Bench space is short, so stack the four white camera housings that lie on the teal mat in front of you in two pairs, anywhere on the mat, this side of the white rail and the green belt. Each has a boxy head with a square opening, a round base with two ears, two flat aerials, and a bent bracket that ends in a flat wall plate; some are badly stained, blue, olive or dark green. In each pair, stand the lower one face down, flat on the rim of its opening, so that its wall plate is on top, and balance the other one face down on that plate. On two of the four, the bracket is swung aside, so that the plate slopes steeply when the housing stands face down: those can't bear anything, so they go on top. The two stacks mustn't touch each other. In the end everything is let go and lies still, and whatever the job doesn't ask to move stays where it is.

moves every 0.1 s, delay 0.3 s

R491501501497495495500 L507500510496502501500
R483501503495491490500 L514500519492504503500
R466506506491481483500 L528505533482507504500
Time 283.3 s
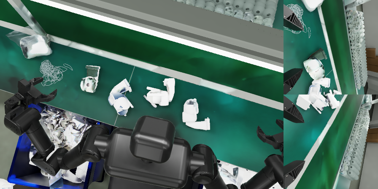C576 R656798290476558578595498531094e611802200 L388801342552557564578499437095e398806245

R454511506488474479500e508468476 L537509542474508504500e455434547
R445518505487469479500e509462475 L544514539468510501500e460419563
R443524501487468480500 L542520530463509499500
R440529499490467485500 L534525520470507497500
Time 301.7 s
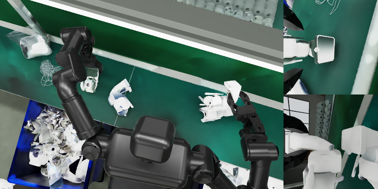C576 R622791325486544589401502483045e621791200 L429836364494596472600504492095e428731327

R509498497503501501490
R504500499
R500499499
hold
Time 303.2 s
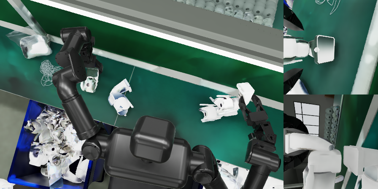C576 R633789321486532594401503484045e612796194 L429836364494596472600504492095e428731327

R500511500
R499507501
R499506500
R500503500
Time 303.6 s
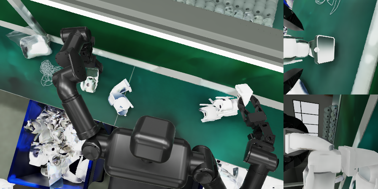C576 R633793320485532593402503483045e611796193 L429836364494596472600504492095e428731327

hold
hold
hold
hold
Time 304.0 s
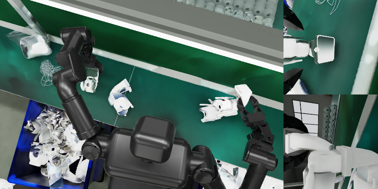C576 R633795320485533593402503483045e610796192 L429836364494596472600504492095e428731327

R500500501500500500540
R500500501500500499540
R500500500500500499540
R499501500500500500531
R499501500500500500516
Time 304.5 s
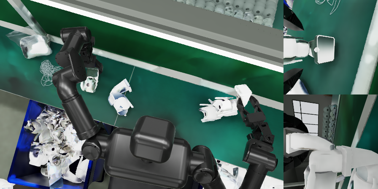C576 R633795320484532593402503483047e610796192 L429836364494596472600504492095e428731327

R500501500500500500508
hold
hold
hold
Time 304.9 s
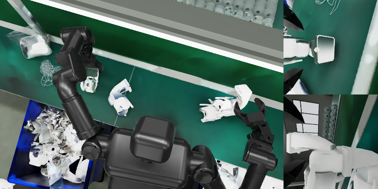C576 R633795321484532593402503482092e610796192 L429836364494596472600504492095e428731327

hold
R501497488
R503493477
R507487466
R508484460
R508487468
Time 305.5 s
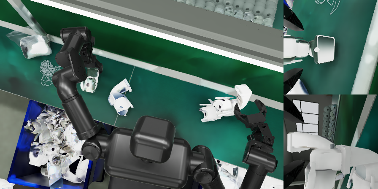C576 R633794318484532593402503482095e608796191 L429836364494596472600504492095e428731327

R506491479e490490486
R502495490e496492492
R502499496
hold
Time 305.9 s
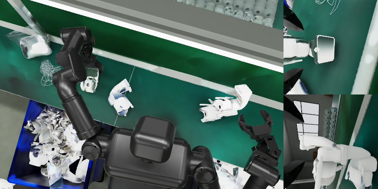C576 R635790305484532593402503482095e601794184 L429836364494596472600504492095e428731327

hold
L499509498
L498518495
L497529490
L497534488499500501500
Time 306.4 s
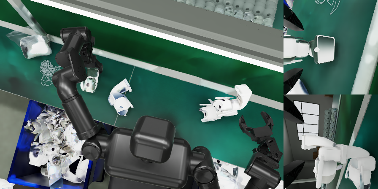C576 R636789303484532593402503482095e600793182 L429836364494596473600504492095e428731327

L498533487e500512504
L498530488
L497522491
L498515493
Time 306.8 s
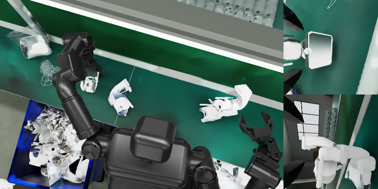C576 R636789303485532593402504482095e600793182 L428847362493596473600505492095e426735327

L499507497
L500503498
hold
hold
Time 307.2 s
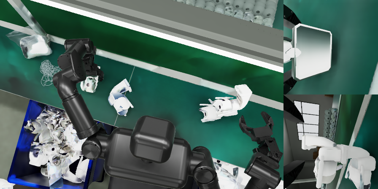C576 R636789303485532593402504482095e600793182 L427855359493596472600505492095e426737328

L500501499500500500460
L500501500500500500460
L500500500500500500460
L500500500500500500460
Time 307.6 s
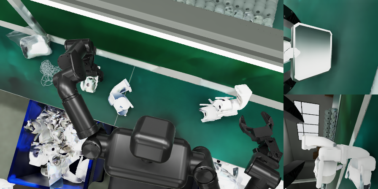C576 R636789303485532593402504482095e600793182 L427855359493596472600505492095e426738328

L500500500500500500460
L500500500500500500460
L500500500500500500460
L500500500500500500460
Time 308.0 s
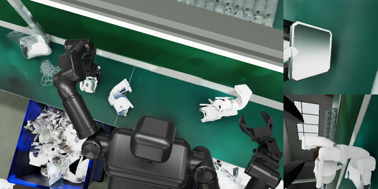C576 R636789303485532593402504482095e600793182 L427855359493596472600505492057e426738328

L500492500
L500484500
L502468500500501499490
L503457500
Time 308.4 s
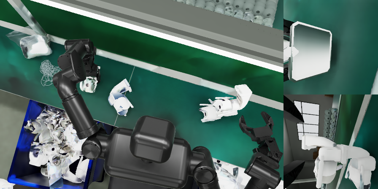C576 R636789303485532593402504482095e600793182 L427855359493596472600505492057e426738328

L519451498502508495490
L535451493504515491490
L554461488504521484490
L560471486505525481490
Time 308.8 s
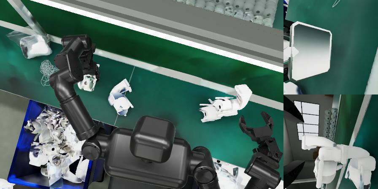C576 R636789303485532593402504482095e600793182 L429842358493596472599504489057e424730324

L565480482504526478490
L567483481504527476490e480505489
L566487480504527475490e482510493
L566488478503527474490
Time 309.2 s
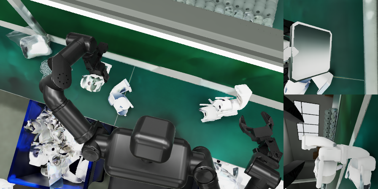C576 R636789303485532593402504482095e600793182 L445829354504597477593488464057e418722317

L565490476502528474490
L564491474503529474490
L561492472503529474490
L559493470502530474490
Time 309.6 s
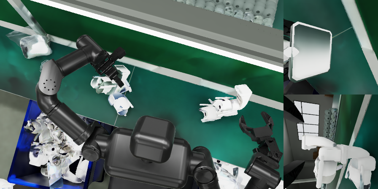C576 R636789303485532593402504482095e600793182 L475823345533591475557460429057e410728314

L556495470503530475490
L553497470504530476490
L550501469505531477490
L549504470506532478490
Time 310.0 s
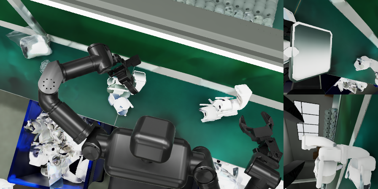C576 R636789303485532593402504482095e600793182 L500820335551576461505452413057e410735317

L546511472508532480490
L545518474511532481490
L535528479510525486490
L526535484508518491490
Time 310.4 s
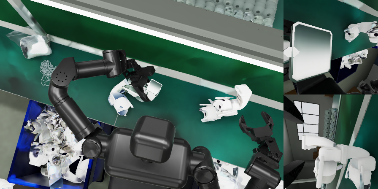C576 R636789303485532593402504482095e600793182 L520821323552564443451467419057e419743325

L514530492504509496490e518526507
L507520496501503498490e508520503
L503509501
L502502500
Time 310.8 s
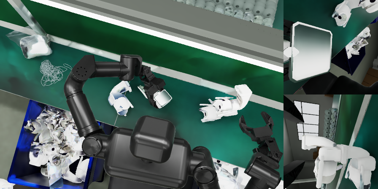C576 R636789303485532593402504482095e600793182 L532831316543564436424488436057e432752333

hold
hold
L501503500
L501507500
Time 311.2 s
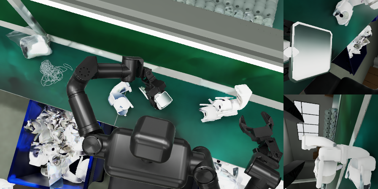C576 R636789303485532593402504482095e600793182 L534836315542564436422489438057e434757333

L500511500499499501490
L501513500
L501512500
L500509500
L500506500
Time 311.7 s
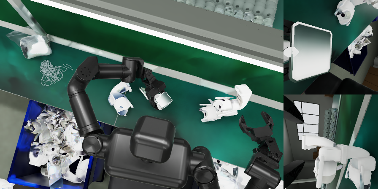C576 R636789303485532593402504482095e600793182 L534839315542564436422489438057e435759333

L501504500
L501502500
hold
hold
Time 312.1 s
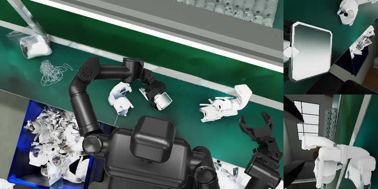C576 R636789303485532593402504482095e600793182 L534842315542564436423488438057e436761334

hold
L500500500500500500539
L500500500500500500539
L500500500500500500535
L500500500500500500519
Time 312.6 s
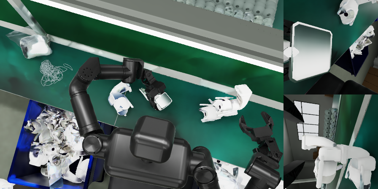C576 R636789303485532593402504482095e600793182 L534843315542564435423488438057e436761334

L500500500500500500506
hold
hold
hold
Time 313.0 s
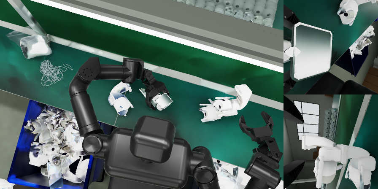C576 R636789303485532593402504482095e600793182 L534842315542564435422489438094e436761334

hold
L495493507
L490485515
L480473531501497502500
L473464539501496503500
L462471539503485513500
L455484533504475523500
